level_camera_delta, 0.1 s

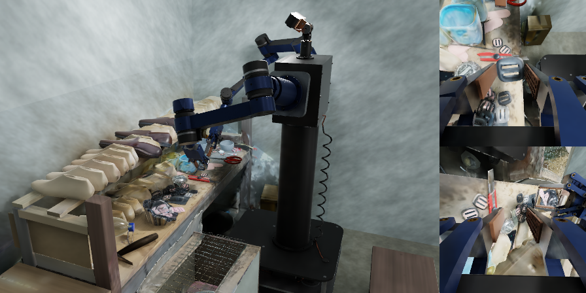R -63 757 1979, -32 73 -61, -21 -68 -70, 34. L -93 784 1859, 23 80 56, 93 0 -38, 45. Camera 911, 0 34 94, 100 0 0

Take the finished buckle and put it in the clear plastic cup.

R500490475480499502496 L500500500500500500495
